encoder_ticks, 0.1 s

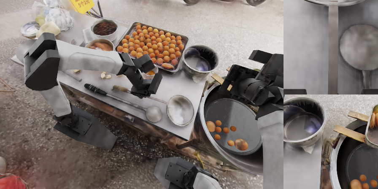R joints 1 73 71 -42 0 1, 336 -298 513, 72 1 -69, 1 -100 -1, 73. L joints -40 104 70 -36 21 44, 262 42 332, 0 -47 -88, -100 -4 2, 17. Camera -13 -90 946, 41 19 -89, 42 -91 0
2059,2878,2857,1575,2046,2058,73,1588,3235,2840,1635,2284,2545,17

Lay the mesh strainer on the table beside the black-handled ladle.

2059,2878,2857,1575,2046,2058,73,1588,3236,2838,1633,2282,2544,3
